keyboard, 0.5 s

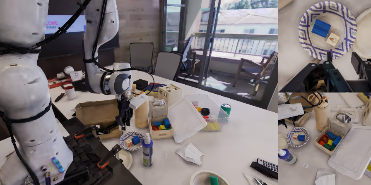R -86 502 625, 1 100 -9, -46 -8 -88, 39. Camera 632, -1 43 90, 100 3 0

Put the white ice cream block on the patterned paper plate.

-
